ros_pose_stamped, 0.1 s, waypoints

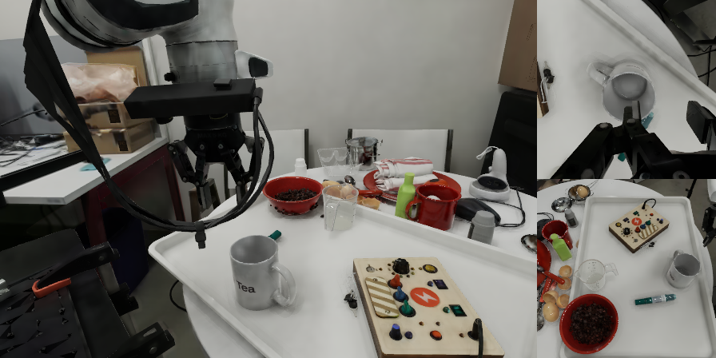R 364 -10 200, -2 -3 -100, -66 75 -1, 44. Camera 161 -367 399, 58 71 -38, 75 -65 -7
pose: {position: {x: 0.3642, y: -0.0097, z: 0.2003}, orientation: {x: 0.353, y: -0.935, z: 0.009, w: 0.013}}
gripper: {position: 0.0443}

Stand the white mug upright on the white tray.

pose: {position: {x: 0.3714, y: 0.0036, z: 0.1702}, orientation: {x: 0.386, y: -0.923, z: 0.000, w: -0.001}}
gripper: {position: 0.0452}
